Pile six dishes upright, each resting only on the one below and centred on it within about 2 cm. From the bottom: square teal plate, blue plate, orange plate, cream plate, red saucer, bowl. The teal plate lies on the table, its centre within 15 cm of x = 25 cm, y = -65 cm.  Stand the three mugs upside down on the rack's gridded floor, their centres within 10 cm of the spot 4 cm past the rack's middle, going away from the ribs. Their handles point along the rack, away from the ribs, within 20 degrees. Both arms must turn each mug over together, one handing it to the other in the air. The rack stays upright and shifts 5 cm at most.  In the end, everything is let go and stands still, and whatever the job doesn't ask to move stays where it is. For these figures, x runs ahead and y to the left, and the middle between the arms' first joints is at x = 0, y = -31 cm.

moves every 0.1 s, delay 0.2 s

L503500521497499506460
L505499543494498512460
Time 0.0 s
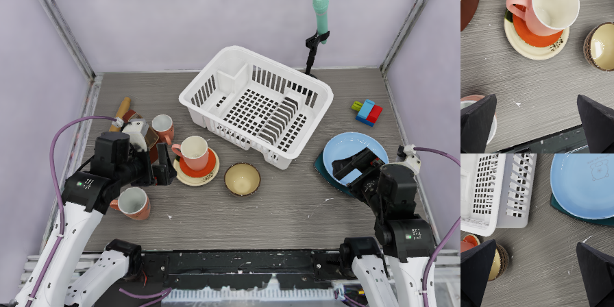C560 R572687343501549587576557467089 L449689346530570565595473485090

L509500565495499515460
L511498578499501515481
L509498582507502513485
L509491586515503512495
L505496587517501513500
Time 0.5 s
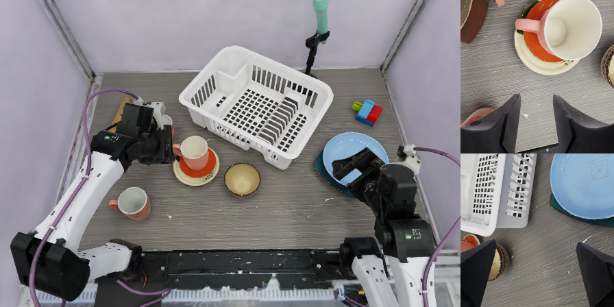C560 R572687343501549587576557467089 L451697366517584552599487489033

L499504584515499515500
L492509573512497515500
L486509563509496514500
L488499544509496509500
L492489529509498505500
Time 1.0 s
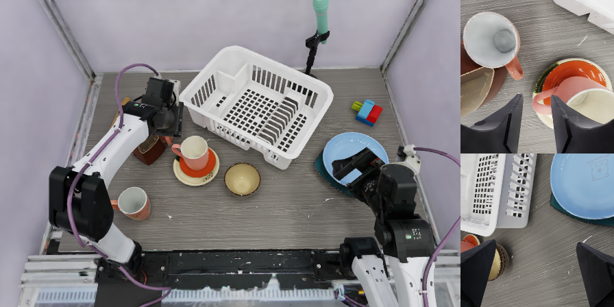C560 R572687343501549587576557467089 L451706391503583556599505489033

L495482519509498502500
L498480515509499501500
L499481514508499501500
L499481513508500501500
L499483512507500500500
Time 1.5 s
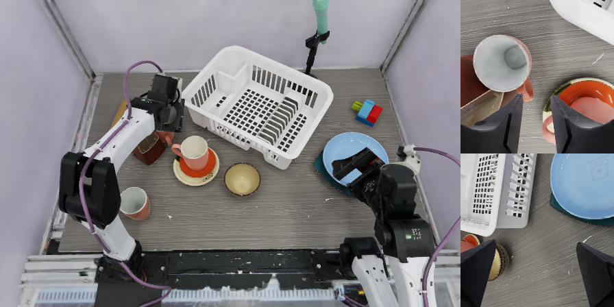C560 R572687343501549587576557467089 L449708395498581558599509491033

L500487508505500500500
L500492503
L500495501
L500497499
L500497499
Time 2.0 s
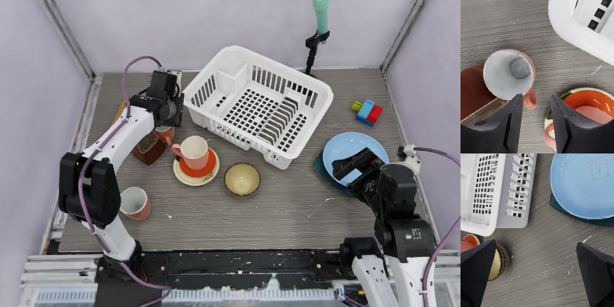C560 R572687343501549587576557467089 L449705399497578563599510491033

L500497499
L500498499
hold
hold
hold
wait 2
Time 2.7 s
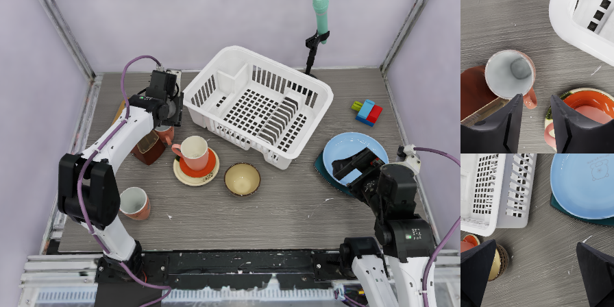C560 R572687343501549587576557467089 L449704399497577563599510491033

L498511505
L495521510499498500500
L495530514
L496540514
L498549512496500500500
L499553509495500501500
L500543505496501500500
L501532502496501500500
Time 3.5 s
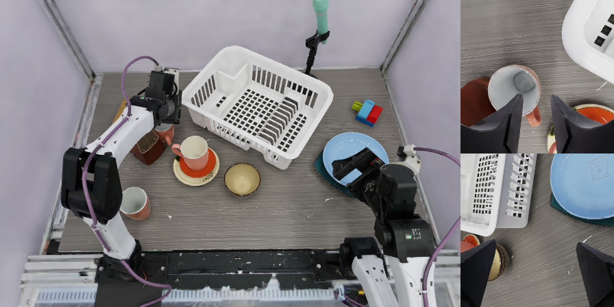C560 R572687343501549587576557467089 L447708404496575566599510494033

L501524498496501500500
L501522497496501500500
L501523496495501500500
L501523495495501500500
L501522495495501500500
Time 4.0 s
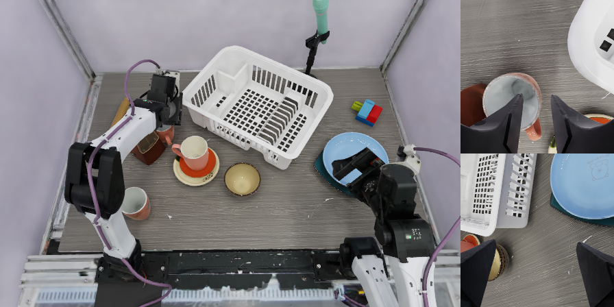C560 R572687343501549587576557467089 L447712406496575566599510495033

L501517495496501500500
L501508497
hold
L500498501
L500498500
